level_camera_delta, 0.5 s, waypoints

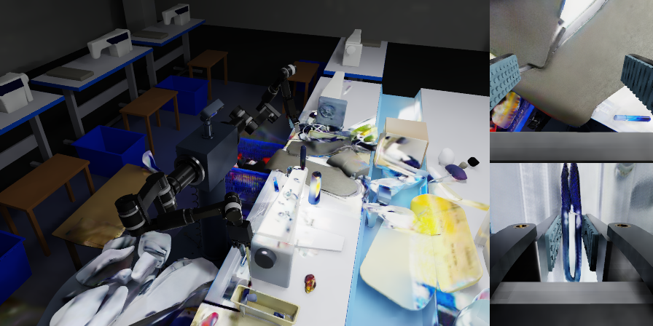R 3 1255 1125, 15 98 9, 93 -11 -34, 20. L 299 1083 1927, 26 95 -14, 22 -20 -96, 84. Base. Camera 1285, 0 56 83, 100 0 0

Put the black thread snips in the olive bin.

R440384364510566494494 L500500500500500500500 B500500500
